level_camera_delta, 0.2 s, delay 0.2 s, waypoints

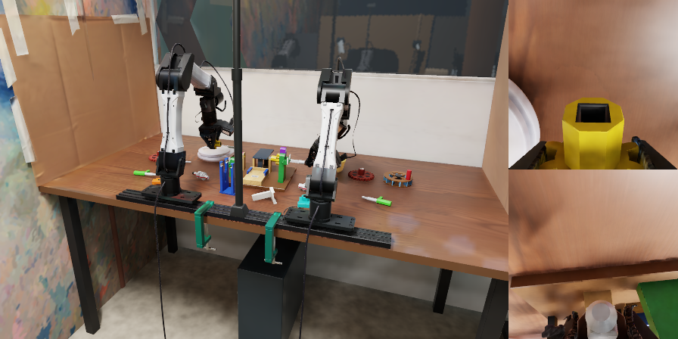R 217 500 1370, -54 83 13, -31 -6 -95, 20. L -167 460 1474, 8 99 10, -27 12 -96, 44. Camera 575, 0 36 93, 100 0 0

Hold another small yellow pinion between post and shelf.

R500500500500501499480 L560480490503496501456
